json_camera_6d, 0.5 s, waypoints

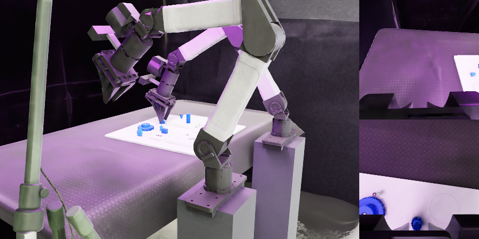R -64 -5 1420, -39 83 40, 41 -23 88, 37. L -182 -55 935, -63 54 56, 53 -23 82, 28. Camera 382, 0 -97 -25
{"right": {"position": [-0.064, -0.005, 1.420], "rotation": [-0.829, -0.501, 0.249, 0.405, -0.232, 0.884], "gripper": 0.037}, "left": {"position": [-0.182, -0.055, 0.935], "rotation": [-0.569, -0.809, 0.144, 0.529, -0.227, 0.818], "gripper": 0.028}}

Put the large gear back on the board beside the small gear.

{"right": {"position": [-0.106, -0.040, 1.354], "rotation": [-0.851, -0.510, 0.126, 0.282, -0.240, 0.929], "gripper": 0.051}, "left": {"position": [-0.182, -0.055, 0.935], "rotation": [-0.570, -0.809, 0.144, 0.529, -0.227, 0.817], "gripper": 0.027}}
